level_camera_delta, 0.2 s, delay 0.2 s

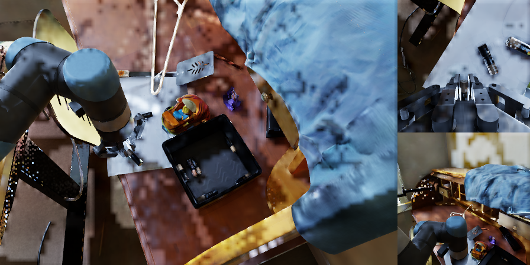R -167 678 306, 0 100 0, 72 0 70, 13. Camera 704, 0 89 46, 100 0 0

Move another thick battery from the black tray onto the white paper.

R499499500500500500512
